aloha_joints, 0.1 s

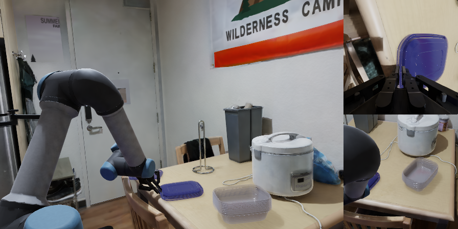R joints -138 -58 116 -168 -120 -36, 437 412 32, 55 -17 -82, 78 -24 58, 5. Camera 19 -583 507, 46 88 -11, 88 -47 -6
[-2.405, -1.014, 2.023, -2.929, -2.088, -0.633, 0.06]

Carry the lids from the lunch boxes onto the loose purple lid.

[-2.406, -1.014, 2.018, -2.920, -2.091, -0.624, 0.21]
